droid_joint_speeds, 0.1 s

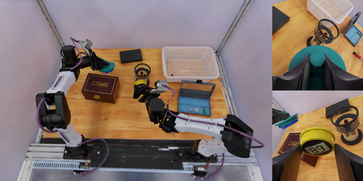R joints 65 77 41 34 50 29, 277 -6 255, 97 25 -2, 21 -85 -48, 58. L joints 5 97 70 6 63 -6, 440 193 243, 51 -85 -17, -74 -53 42, 24. Camera -167 0 976, 50 3 -86, 2 -100 -2

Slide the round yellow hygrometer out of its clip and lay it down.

[0.00, 0.00, 0.00, 0.00, 0.00, 0.00, 0.80, 0.16, -0.27, -0.94, 0.99, -0.07, 0.31, 1.00]
